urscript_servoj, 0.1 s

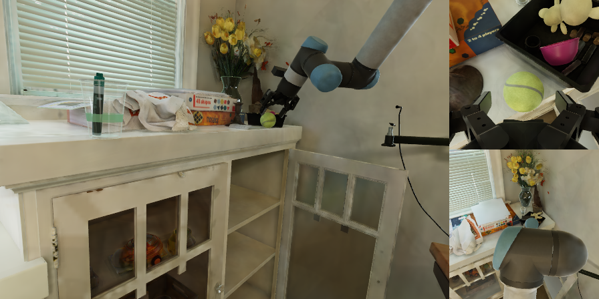R joints -230 -46 95 -175 -80 -6, 633 -483 442, 51 -34 -80, -63 -77 -8, 85. Camera 389 492 466, 40 -90 -17, -91 -42 6
servoj([-4.0175, -0.8061, 1.6620, -3.0598, -1.3990, -0.1041])
rq_move(1)

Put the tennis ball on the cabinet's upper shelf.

servoj([-4.0101, -0.7422, 1.6052, -3.0685, -1.4055, -0.0956])
rq_move(0)
